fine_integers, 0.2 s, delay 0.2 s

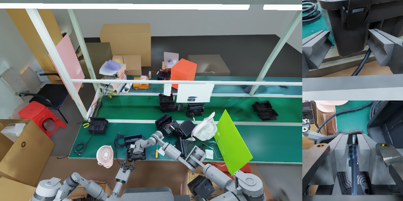R 489 153 127, 21 53 -82, 98 -17 14, 12. L 440 162 32, 91 -27 -32, -28 -96 0, 53. Camera -114 -7 1389, 69 -2 -73, -4 -100 0
48938,15250,12658,-20700,-18249,-7782,1216,43977,16195,3153,23977,-3457,17255,5344

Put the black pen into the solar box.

49365,15113,10312,-20647,-18323,-7787,0,43999,16188,3158,23971,-3434,17253,4596
